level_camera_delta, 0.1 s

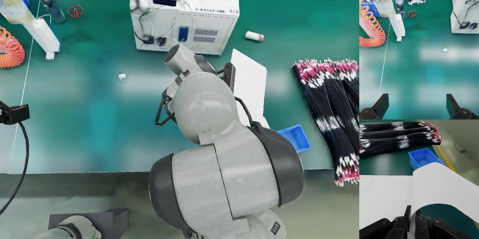R 279 831 316, 73 64 -22, -21 -10 -97, 10. L -366 546 181, -1 86 50, 100 0 3, 88. Camera 1047, 8 96 29, 100 -8 0

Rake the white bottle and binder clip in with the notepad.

R518528510502493485490
